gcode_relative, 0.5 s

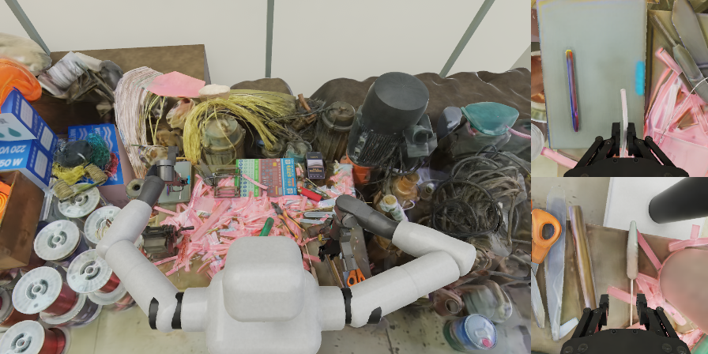R 222 -250 122, -29 11 -95, -18 97 17, 32. L 580 349 69, 33 3 -94, 4 -100 -1, 8. Camera -123 18 1292, 52 -3 -86, -3 -100 2

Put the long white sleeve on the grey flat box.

T1 G91 G1 X0.0 Y0.0 Z0.0 A0.0 B0.0 C0.0 S32.9
T2 G91 G1 X33.3 Y30.6 Z-25.3 A-0.5 B0.1 C2.3 S0.0
